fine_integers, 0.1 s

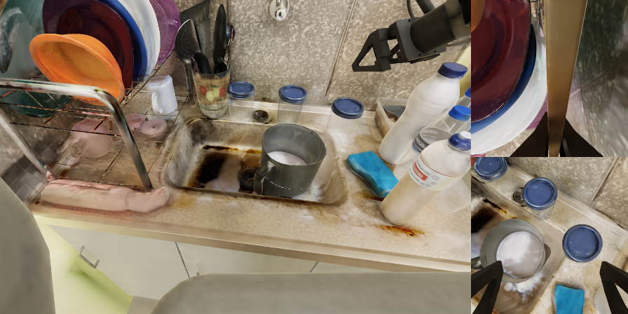R 524 -225 265, 61 29 -74, 42 -91 -1, 89. L 559 451 381, 74 5 -67, 6 99 14, 8. Base. Camera 65 60 462, 70 -2 -72, -1 -100 1
52381,-22474,26523,-27177,-5967,-10494,8911,55936,45124,38104,1434,22994,1298,793,0,0,0

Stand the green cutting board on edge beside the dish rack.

52368,-22474,26505,-27201,-5979,-10474,8910,55748,45137,37225,1231,23264,1047,0,-25,4,6
